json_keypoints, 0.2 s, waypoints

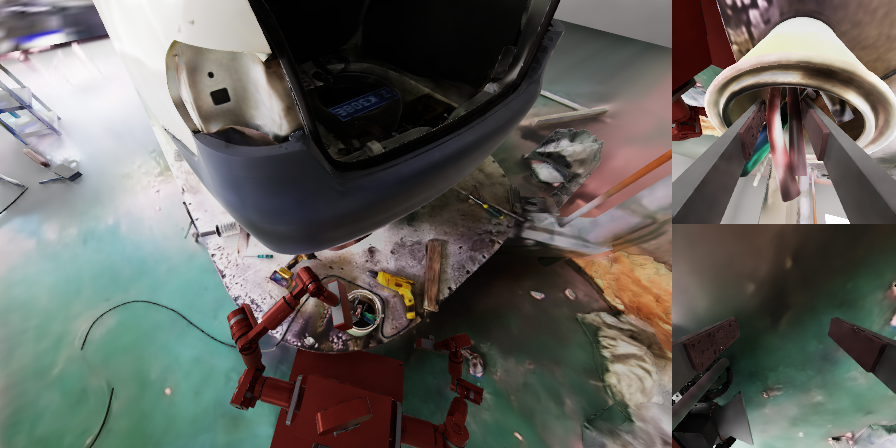R 376 -400 -307, 2 2 -100, 2 -100 -2, 94. L 374 25 140, 4 -46 -89, 92 36 -15, 35. Base. Head 28 24. Camera 177 53 1093, 53 12 -84, 22 -98 -1
{"right": {"points": [372.9, -403.0, -187.1, 374.7, -343.1, -305.6, 376.6, -457.0, -308.4]}, "left": {"points": [369.6, 80.1, 246.6, 399.8, 35.5, 135.8, 348.8, 15.4, 144.0]}, "base": [0.0, 0.0, 0.000], "head": [0.487, 0.419]}

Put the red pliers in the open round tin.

{"right": {"points": [372.6, -403.5, -187.4, 374.3, -343.7, -306.0, 376.1, -457.6, -308.7]}, "left": {"points": [369.1, 77.5, 243.8, 404.4, 37.7, 130.7, 340.3, 12.3, 141.1]}, "base": [-0.3, 0.2, 0.000], "head": [0.481, 0.417]}
